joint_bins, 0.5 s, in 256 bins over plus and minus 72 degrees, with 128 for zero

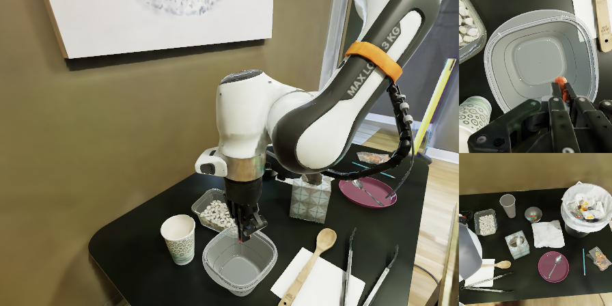R joints 8 25 25 -124 -17 145 -30, 462 320 154, -1 1 -100, -97 26 1, 9. Camera 214 600 562, 63 -62 -47, -72 -70 -4

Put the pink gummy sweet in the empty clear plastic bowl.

135 143 119 133 120 139 133 1
